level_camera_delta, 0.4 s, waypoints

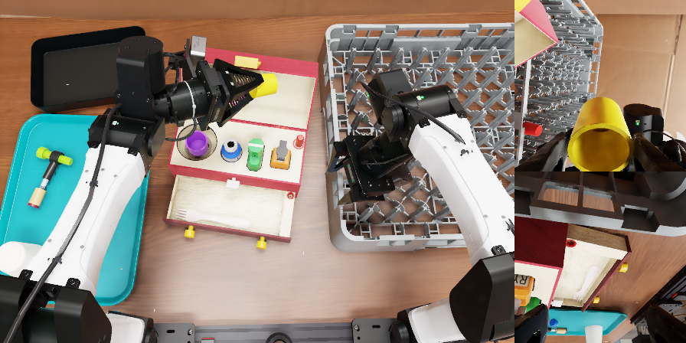R 150 735 234, -42 90 -14, 21 -5 -98, 58. L -7 606 355, 89 28 37, 26 -96 12, 38. Camera 907, 1 94 33, 100 -1 0

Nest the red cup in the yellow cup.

R573532519522491430501 L443542536515498587495
